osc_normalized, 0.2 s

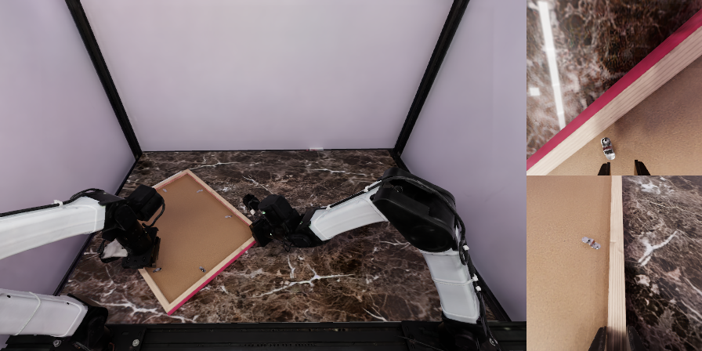R 314 49 25, 56 55 -62, 70 -71 1, 14. L 183 322 45, 8 -3 -100, 99 8 8, 16. Camera -177 16 671, 75 1 -66, 0 -100 -1

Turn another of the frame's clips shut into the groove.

[0.000, 0.000, 0.000, 0.000, 0.000, 0.000, 1.00, -0.017, 0.004, -0.043, 0.023, 0.057, -0.008, 0.63]
